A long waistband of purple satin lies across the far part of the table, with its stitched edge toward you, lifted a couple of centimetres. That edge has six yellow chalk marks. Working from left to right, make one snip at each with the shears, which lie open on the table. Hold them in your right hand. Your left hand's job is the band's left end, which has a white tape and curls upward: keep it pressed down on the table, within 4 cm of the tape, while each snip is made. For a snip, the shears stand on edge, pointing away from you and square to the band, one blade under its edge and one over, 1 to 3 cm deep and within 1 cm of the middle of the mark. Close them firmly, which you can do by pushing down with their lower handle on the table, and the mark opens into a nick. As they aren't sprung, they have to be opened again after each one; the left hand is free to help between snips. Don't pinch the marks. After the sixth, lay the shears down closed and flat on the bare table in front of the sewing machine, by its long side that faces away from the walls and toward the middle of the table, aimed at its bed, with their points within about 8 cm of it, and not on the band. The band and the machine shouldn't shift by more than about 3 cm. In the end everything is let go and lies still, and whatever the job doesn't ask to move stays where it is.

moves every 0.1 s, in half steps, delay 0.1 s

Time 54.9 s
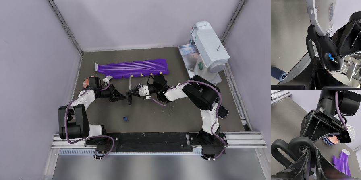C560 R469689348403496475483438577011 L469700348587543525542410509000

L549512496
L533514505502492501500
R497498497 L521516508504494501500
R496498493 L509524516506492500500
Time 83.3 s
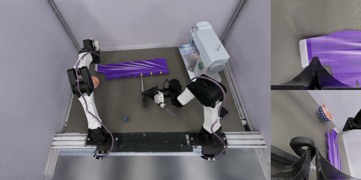C560 R492704354401503489491424564011 L408714435495577563600506500000

R503524503494502493491 L485584513493490490500
R503518503496502495491 L494582495489494491500
R501512504 L499572484490496493500
L500568473488496493500
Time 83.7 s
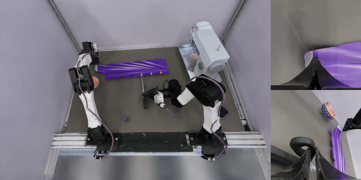C560 R493706354401505489489426567011 L405723437496579561600502504000

L501566468486496496500
L501566466486494496500
L497550476491494496500
L494542481493494498500
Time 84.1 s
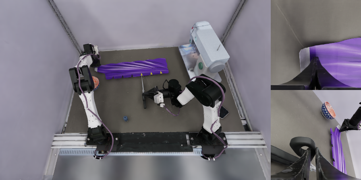C560 R493706354401505489489426566011 L405728434497582557600501504000

L494534487495496497500
L493530490496496499500
L493530490496496499500
L493530492496496499500
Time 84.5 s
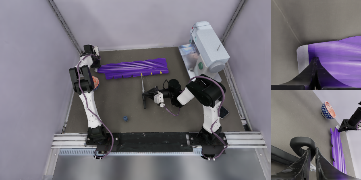C560 R493706354401505489489426566011 L406729433497583556600501504000

L493528492496496499500
L496524493
L498520494
L499516496
